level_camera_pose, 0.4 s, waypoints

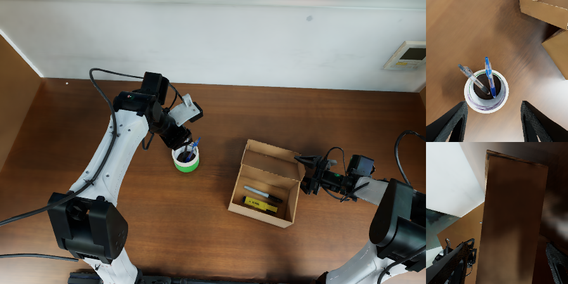R 278 782 294, -81 32 49, -2 82 -57, 73. L -83 653 347, 38 90 19, 59 -8 -80, 50. Camera 848, 0 89 45, 100 0 0
R570696324419532549498582443073 L479663337538590519559492420050

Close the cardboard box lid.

R569695325421534551499582443074 L479659337539590521559493419050
